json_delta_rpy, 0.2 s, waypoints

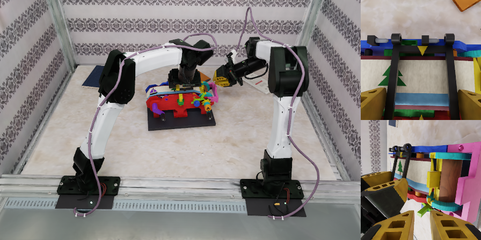R 390 -136 164, 9 83 -55, 12 -56 -82, 13. L 383 -8 144, 52 8 -85, 13 -99 -2, 67. Camera -534 -14 820, 73 2 -69, 2 -100 0

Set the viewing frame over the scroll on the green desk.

{"right": {"rotation": {"roll": 0.1, "pitch": 0.0, "yaw": 0.1}, "grip": 0.13}, "left": {"position": {"x": -2.2, "y": 1.1, "z": 1.0}, "rotation": {"roll": 0.6, "pitch": 0.5, "yaw": -0.3}, "grip": 0.29}}
